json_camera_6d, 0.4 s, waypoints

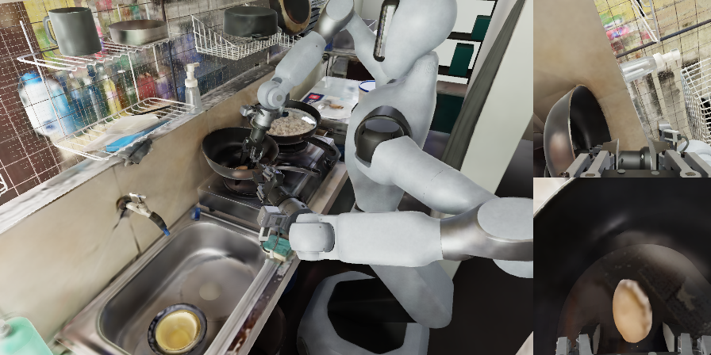R -83 -35 1266, -35 84 41, -44 -54 72, 60. L -28 -25 933, -42 -52 74, 32 -85 -42, 30. Camera 998, 0 -82 -57
{"right": {"position": [-0.083, -0.035, 1.266], "rotation": [-0.823, -0.069, -0.564, -0.445, -0.539, 0.715], "gripper": 0.060}, "left": {"position": [-0.028, -0.025, 0.933], "rotation": [-0.849, -0.061, -0.525, 0.320, -0.851, -0.417], "gripper": 0.030}}

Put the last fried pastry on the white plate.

{"right": {"position": [-0.082, -0.036, 1.266], "rotation": [-0.817, -0.061, -0.573, -0.444, -0.568, 0.693], "gripper": 0.052}, "left": {"position": [-0.028, -0.025, 0.933], "rotation": [-0.849, -0.062, -0.524, 0.320, -0.850, -0.418], "gripper": 0.031}}
